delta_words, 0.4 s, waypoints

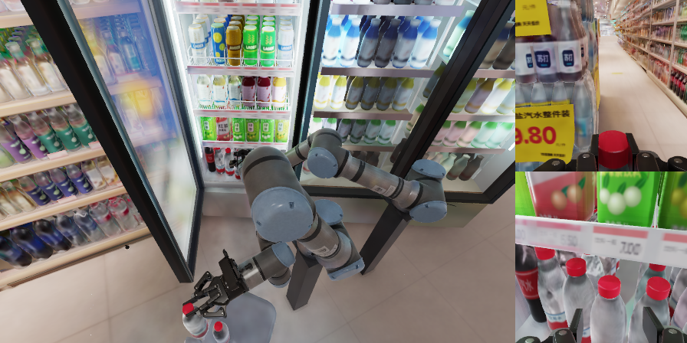R -100 1026 1084, -20 43 88, 97 0 23, 56. L -188 783 225, -88 19 -44, -45 0 89, 27. Camera 1166, 0 72 69, 100 0 0

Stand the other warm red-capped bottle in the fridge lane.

R left 15 down 34 away 73 tipaway 0 close 1 L right 0 close 17
